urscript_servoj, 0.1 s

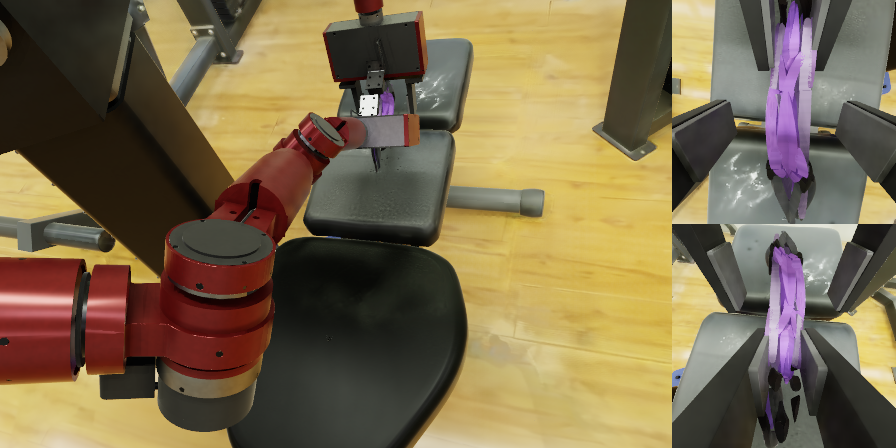R joints 148 -92 -28 65 32 -15 -138, 364 36 71, 22 65 -72, 95 -31 1, 19. L joints -110 -111 136 -63 -14 83 59, 382 86 72, -8 -28 -96, -95 31 -1, 77. Camera 381 -587 689, -15 59 -79, 96 -12 -27
servoj([2.5807, -1.6100, -0.4908, 1.1388, 0.5662, -0.2621, -2.4170]) # right
rq_move(192) # right
servoj([-1.9125, -1.9375, 2.3809, -1.1076, -0.2505, 1.4446, 1.0332]) # left
rq_move(2) # left

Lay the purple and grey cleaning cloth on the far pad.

servoj([2.5846, -1.6139, -0.4950, 1.1359, 0.5708, -0.2594, -2.4175]) # right
rq_move(255) # right
servoj([-1.9125, -1.9435, 2.3831, -1.0764, -0.2482, 1.4205, 1.0397]) # left
rq_move(1) # left
